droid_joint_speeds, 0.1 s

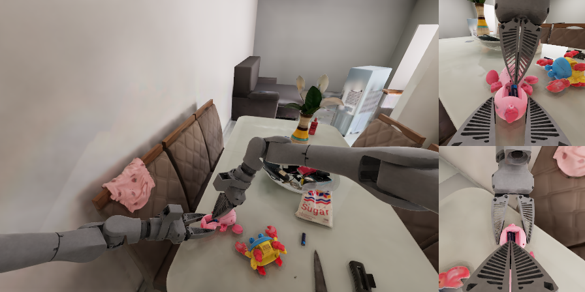R joints 21 -32 -91 -77 21 -11 62, 505 33 81, -14 47 -87, 92 39 6, 0. L joints 4 62 98 -86 -53 -23 -22, 502 62 38, 38 -82 -43, -91 -42 0, 65. Base. Camera 51 23 691, 85 -1 -52, 0 -100 1

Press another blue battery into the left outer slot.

[0.07, 0.05, -0.07, -0.08, -0.05, -0.21, 0.01, 1.00, 0.00, 0.00, 0.00, 0.00, 0.00, 0.00, 0.00, 0.78, 0.000, 0.000, 0.00]
